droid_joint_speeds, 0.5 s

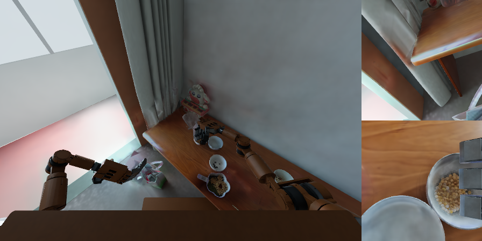R joints 130 -84 -105 -34 96 34 -78, 590 -153 115, -56 10 -83, -80 23 56, 64, tips -133 -46 136, -164 -119 132, -143 -149 128, -118 -174 118. L joints -84 -76 -118 91 -59 -114 2, 447 395 112, 91 31 -26, 32 -95 -1, 121, tips -131 38 143, -217 178 106, -192 209 105, -162 233 93. Torso joints 556. Base. Camera 89 1 880, 68 0 -73, 0 -100 0

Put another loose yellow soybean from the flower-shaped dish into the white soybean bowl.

[-0.03, 0.02, -0.01, -0.05, -0.02, 0.00, 0.04, 0.45, 0.000, 0.000, 0.000, 0.000, 0.000, 0.000, 0.000, 0.000, 0.000, 0.000, 0.000, 0.000, 0.00, 0.00, 0.00, 0.00, 0.00, 0.00, 0.00, 0.00, 0.000, 0.000, 0.000, 0.000, 0.000, 0.000, 0.000, 0.000, 0.000, 0.000, 0.000, 0.000, 0.000, 0.000, 0.000, 0.000]
